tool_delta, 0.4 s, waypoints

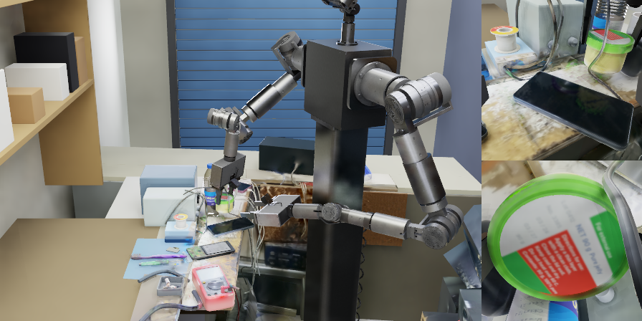R -60 840 1902, -13 99 10, -55 1 -83, 70. L 35 815 1750, -81 22 55, 55 -8 83, 80. Camera 927, 0 34 94, 100 0 0

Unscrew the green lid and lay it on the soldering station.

R500500500500500500491 L509515493488517511500
